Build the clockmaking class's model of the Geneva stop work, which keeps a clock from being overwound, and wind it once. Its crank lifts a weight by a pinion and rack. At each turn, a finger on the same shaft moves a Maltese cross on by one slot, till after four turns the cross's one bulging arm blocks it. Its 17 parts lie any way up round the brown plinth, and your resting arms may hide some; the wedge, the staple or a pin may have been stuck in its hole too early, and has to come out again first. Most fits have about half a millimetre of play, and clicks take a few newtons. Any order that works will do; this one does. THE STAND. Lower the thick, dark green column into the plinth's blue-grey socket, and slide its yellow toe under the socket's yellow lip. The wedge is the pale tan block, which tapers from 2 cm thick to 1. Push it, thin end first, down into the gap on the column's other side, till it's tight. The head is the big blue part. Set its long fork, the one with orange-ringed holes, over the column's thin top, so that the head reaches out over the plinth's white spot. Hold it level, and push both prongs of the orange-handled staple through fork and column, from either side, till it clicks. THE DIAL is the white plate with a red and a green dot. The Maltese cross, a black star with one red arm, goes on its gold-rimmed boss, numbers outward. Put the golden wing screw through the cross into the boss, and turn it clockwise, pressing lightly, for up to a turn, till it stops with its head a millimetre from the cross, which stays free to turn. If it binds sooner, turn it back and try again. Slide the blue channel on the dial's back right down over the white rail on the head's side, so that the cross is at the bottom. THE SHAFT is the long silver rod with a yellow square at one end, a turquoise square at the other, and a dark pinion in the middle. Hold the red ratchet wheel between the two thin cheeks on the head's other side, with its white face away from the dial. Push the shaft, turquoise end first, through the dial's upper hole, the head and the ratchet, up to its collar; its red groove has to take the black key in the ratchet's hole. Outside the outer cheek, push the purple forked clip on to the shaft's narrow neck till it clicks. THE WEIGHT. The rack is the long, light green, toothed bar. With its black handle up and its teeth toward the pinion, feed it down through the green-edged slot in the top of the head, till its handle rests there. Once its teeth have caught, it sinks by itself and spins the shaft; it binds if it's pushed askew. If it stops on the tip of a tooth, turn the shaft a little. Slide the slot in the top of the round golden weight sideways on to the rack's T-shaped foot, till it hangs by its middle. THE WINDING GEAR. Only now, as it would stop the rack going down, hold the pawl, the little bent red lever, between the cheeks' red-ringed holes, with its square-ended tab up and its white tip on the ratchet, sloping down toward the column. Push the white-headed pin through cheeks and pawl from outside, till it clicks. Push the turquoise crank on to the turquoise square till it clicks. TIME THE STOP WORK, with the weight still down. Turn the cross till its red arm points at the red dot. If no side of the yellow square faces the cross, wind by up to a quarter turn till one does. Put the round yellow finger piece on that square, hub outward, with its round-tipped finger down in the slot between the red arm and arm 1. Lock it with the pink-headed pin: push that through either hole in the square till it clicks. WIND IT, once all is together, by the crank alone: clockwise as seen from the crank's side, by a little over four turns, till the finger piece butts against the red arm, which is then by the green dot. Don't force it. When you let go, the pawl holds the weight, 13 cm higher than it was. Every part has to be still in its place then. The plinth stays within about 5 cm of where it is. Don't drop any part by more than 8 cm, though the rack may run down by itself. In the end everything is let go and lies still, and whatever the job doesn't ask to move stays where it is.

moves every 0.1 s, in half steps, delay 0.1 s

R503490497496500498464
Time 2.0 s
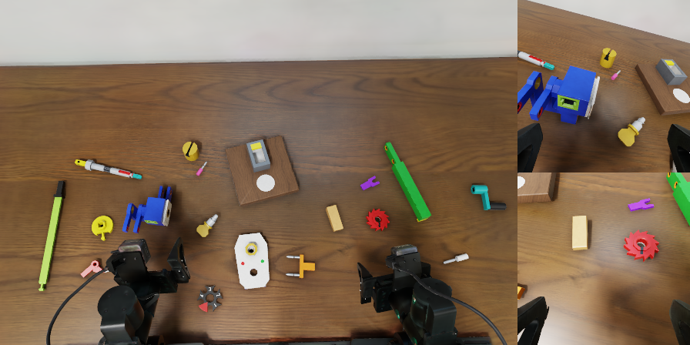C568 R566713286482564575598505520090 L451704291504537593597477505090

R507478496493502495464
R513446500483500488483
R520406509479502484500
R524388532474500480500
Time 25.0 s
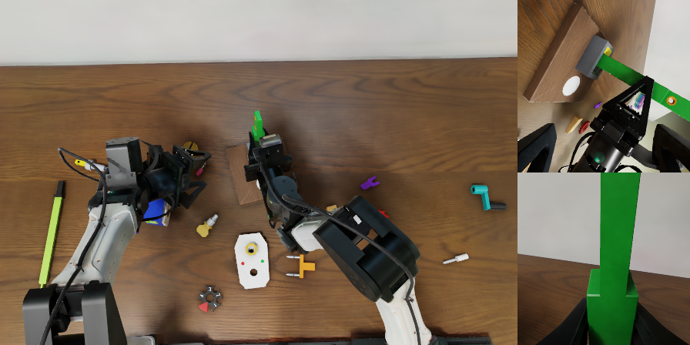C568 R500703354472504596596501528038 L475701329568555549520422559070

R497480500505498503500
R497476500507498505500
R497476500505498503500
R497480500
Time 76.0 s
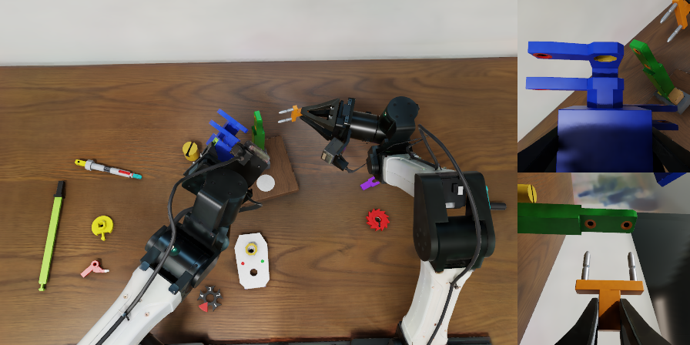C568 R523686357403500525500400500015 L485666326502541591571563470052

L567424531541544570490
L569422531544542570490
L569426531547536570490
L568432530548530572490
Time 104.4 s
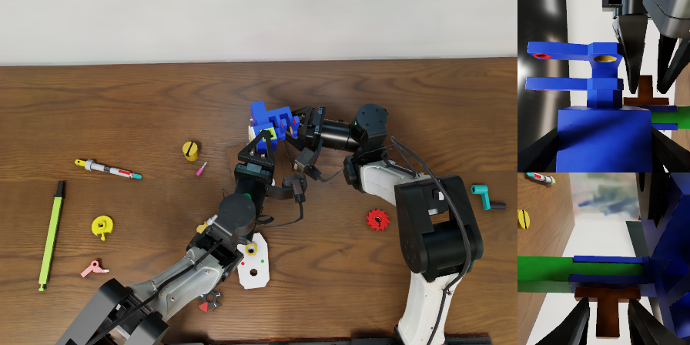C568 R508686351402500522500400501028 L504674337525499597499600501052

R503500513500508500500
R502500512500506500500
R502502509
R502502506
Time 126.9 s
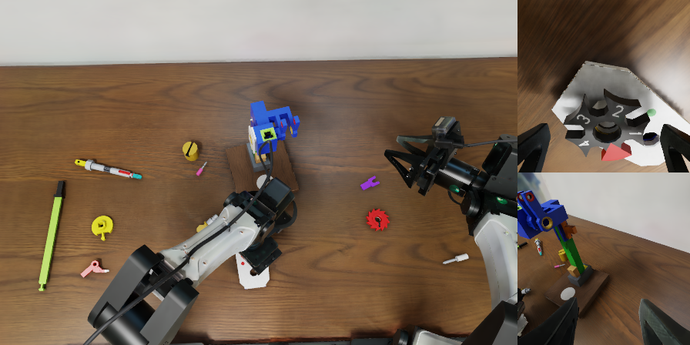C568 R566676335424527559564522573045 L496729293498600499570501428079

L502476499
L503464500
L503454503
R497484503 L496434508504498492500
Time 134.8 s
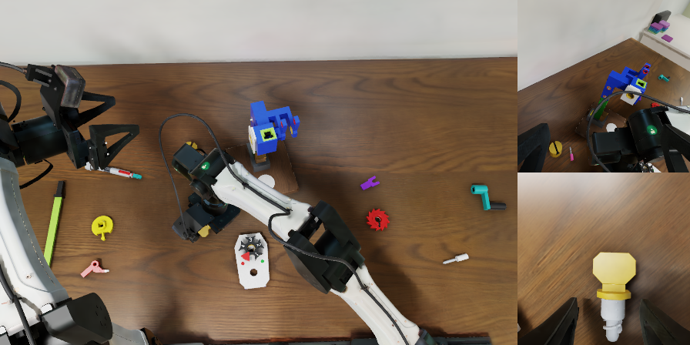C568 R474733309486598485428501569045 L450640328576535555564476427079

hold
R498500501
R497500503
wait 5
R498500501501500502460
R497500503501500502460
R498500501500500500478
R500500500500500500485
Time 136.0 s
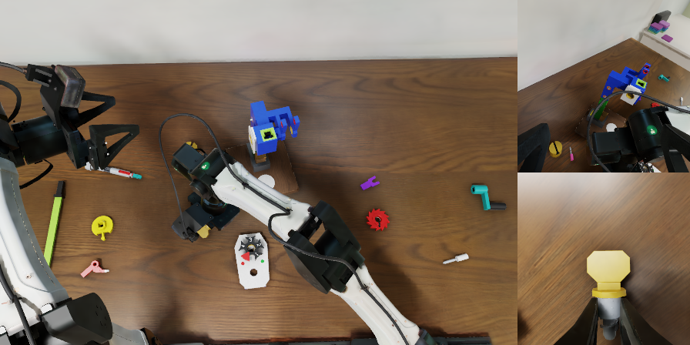C568 R473733309486598485428500569016 L450640328576535555564476427079

R500500500500500500485
R500500500500500500485
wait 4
L503500500500500500466
R500498500 L503500500500500500466
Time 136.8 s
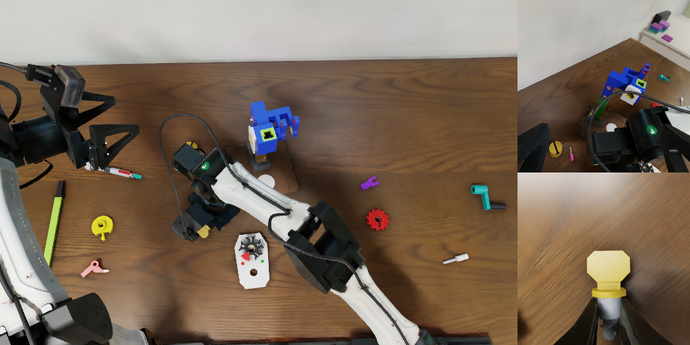C568 R473733309486598485428500569016 L450640328576535555564476427061

R500494500 L503498500501500502484
R500490500 L503496500
R498482501 L503496500
R498472501 L503496500
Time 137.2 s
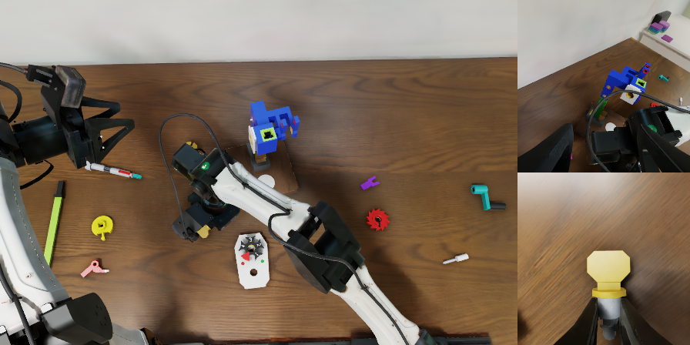C568 R473733309486598485428501569016 L449641328576535555564475427046

R495460504 L504496499
R494450505 L503496497
R484424508507506512490 L503496497
R474400509512510521490 L502496499
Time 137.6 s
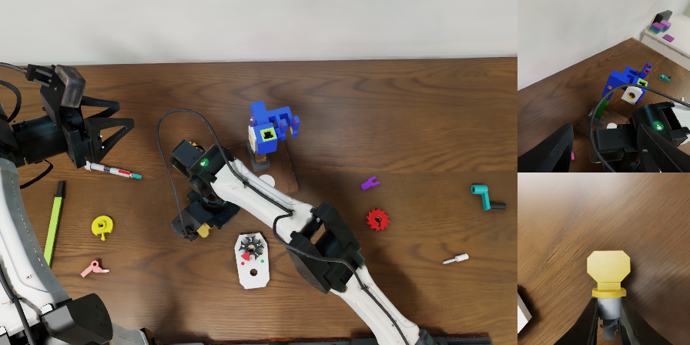C568 R474729309487598484428502569016 L449640328575536555565476427046

R464358516517518540490
R458314524523526559490
R474296519519528567490
R492304512512528568490
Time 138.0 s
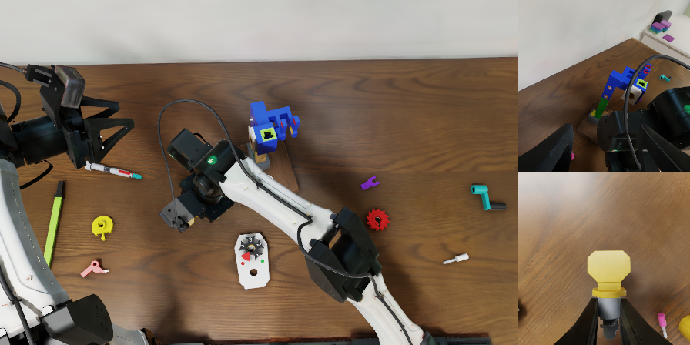C568 R465707313460592499438474574016 L449640328575535555565476427046

R519324513506524567490
R535336515503522567490
R553340511504514564490 L508500501493500498500
R562338506504510561490 L517500499489498496500
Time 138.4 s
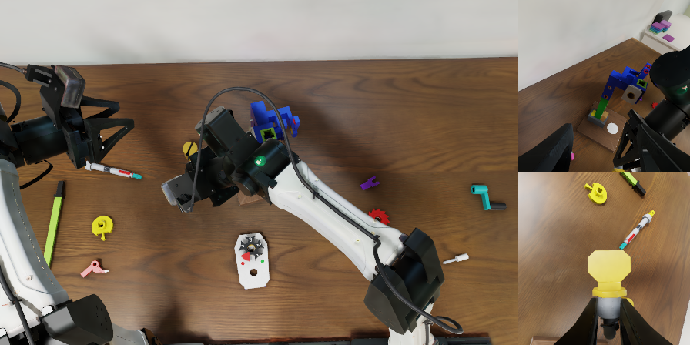C568 R467684318432573511460451577016 L449640328575536555565476427046

R574342502508504558490 L538500500474492493500
R582348500512502555490 L554500497460488489500
R591358495516498551490 L569502490446480482500
R599366491520494546490 L569504493439472480500
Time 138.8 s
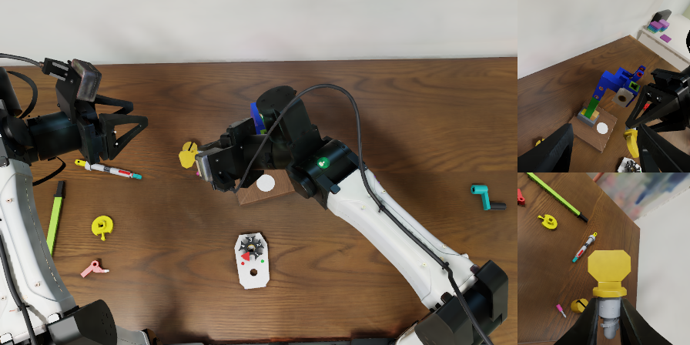C568 R480656323412542521485432572016 L458639327575540552565465433046

R608376487524492539490 L566504490434466476500
R613382483529492536490 L564504489433460475500
R612394476531490529490 L559502490434456474500
R608406471532490523490 L558500489436454472500
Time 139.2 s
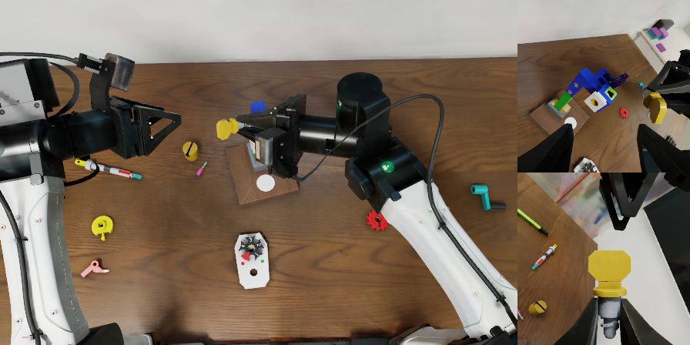C568 R495639325406521526499421561016 L470638325573546550568445451046

R584432470525490515490 L555498488439452470500
R560454472519492510490 L554496490441450468500
R531478475509492505490 L550492488441448466500
R518490480504496502490 L548488486443446462500
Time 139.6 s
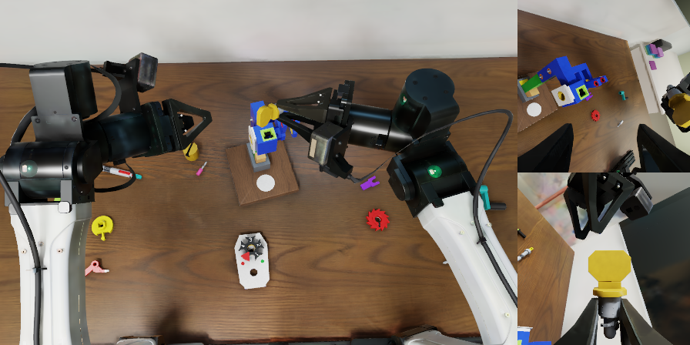C568 R508627323403508524505413549016 L483634322570549552564425484046

R510494484 L547484485445446458500
R511494488 L546482483445446455500
R511494491 L542478481447446451500
R511494491 L540478483447448448500
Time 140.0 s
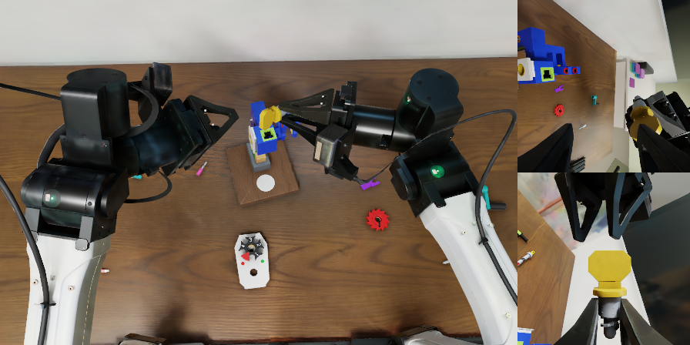C568 R509627322403508522504413549016 L492629318569546555549413511046

R509492492 L536476481448450447500
R506494495 L532476482451452447500
L520486489459460456500
L509494498468468467500
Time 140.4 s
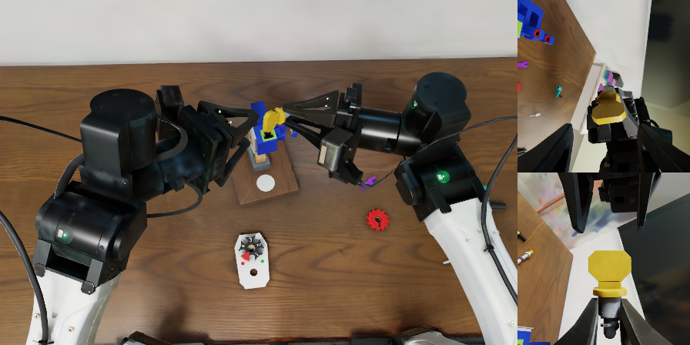C568 R510626321403507523505412548016 L501622311570538560517409538046

R500502503 L499506508478478482500
L497512513485486491500
L496512511490490498500
L498512510494494499500
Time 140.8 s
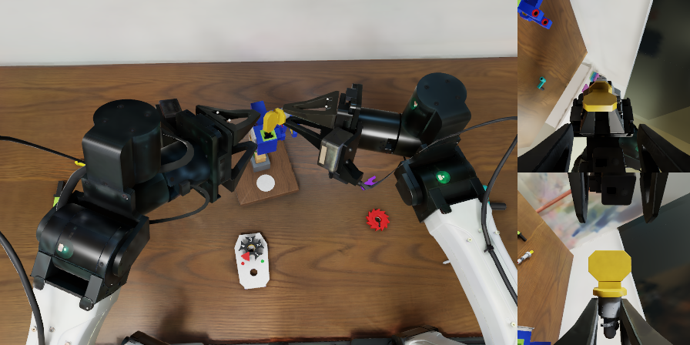C568 R510626321403507523505413548016 L501621311569537562506411546046

L499512508496496501500
L499512508
L501510507
L501510507
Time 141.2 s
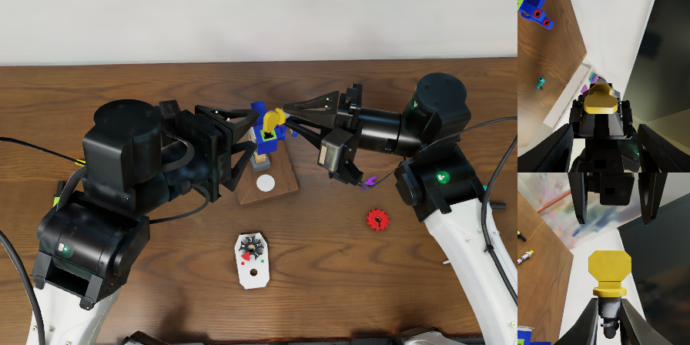C568 R510626321403507523505413548016 L501621311568538563505412547046

L502508506
L502508506
L501506504
L501504504
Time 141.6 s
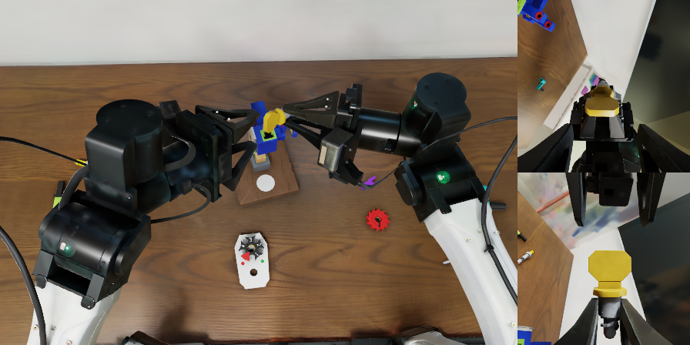C568 R510626321403507523505413548016 L501622311567538563505412548046

hold
hold
hold
hold
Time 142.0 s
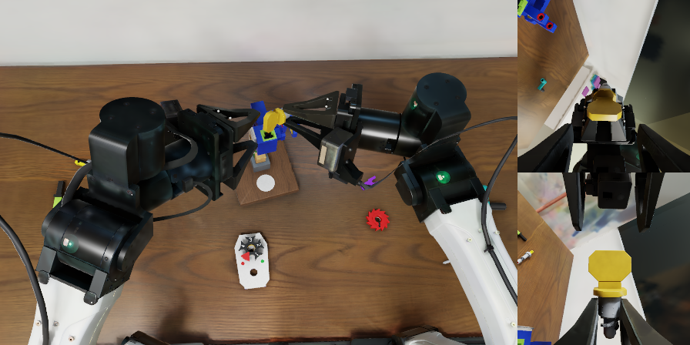C568 R510626321403507523505413548016 L501622312567539563505413548046

hold
L504500502503498500514
L507502505503496500514
L509504505503496500507
L508506506
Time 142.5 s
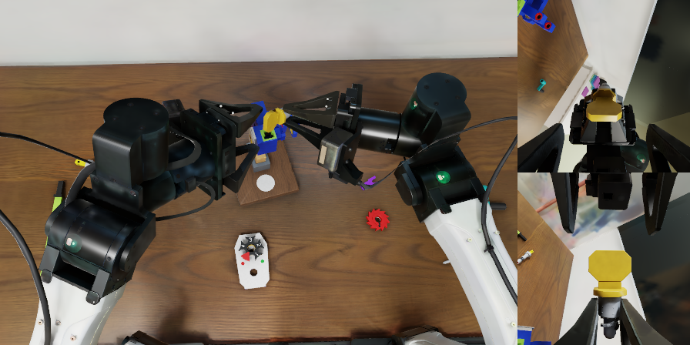C568 R510626321403507523505413548016 L502623312567539563506412548059

L509506508503496500500
L509506508
L510506510
L509506511
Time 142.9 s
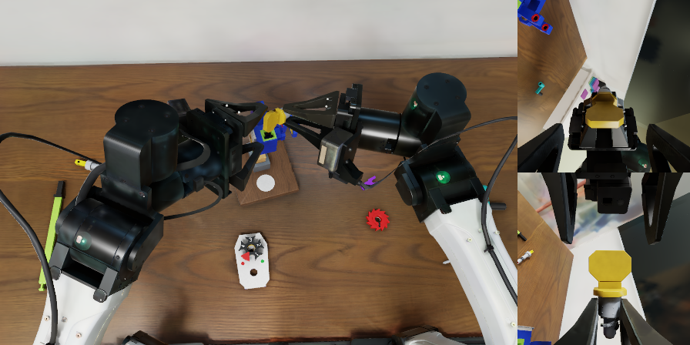C568 R510626321403507523505413548016 L504623314566538565505412546059

L512508511
L512510511
L512510511
L512510511
